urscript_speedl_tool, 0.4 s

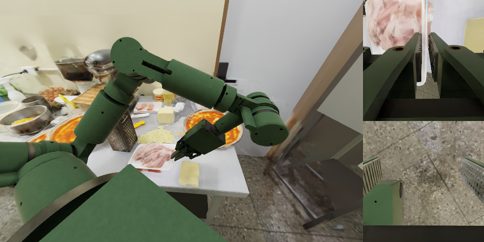R 539 589 -46, 18 95 24, 83 -1 -56, 85. L -28 420 306, -59 79 16, 78 61 -14, 8. Base. Head 35 38. Camera 504, 0 62 79, 100 1 0

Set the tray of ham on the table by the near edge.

speedl(in_tool([0.000, 0.000, 0.000, 0.00, 0.00, 0.00]), a=5) # right
rq_move(0) # right
speedl(in_tool([-0.010, -0.018, 0.066, 0.04, -0.14, -0.28]), a=5) # left
rq_move(237) # left
set_base([0.000, 0.000, 0.000])
set_head([0.00, 0.00])
